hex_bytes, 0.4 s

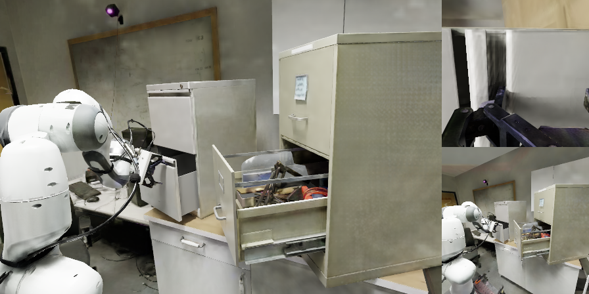R -282 389 1132, 66 47 58, -34 88 -32, 83. Camera 662, -1 24 97, 100 6 0

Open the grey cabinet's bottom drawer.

807864741802808808001
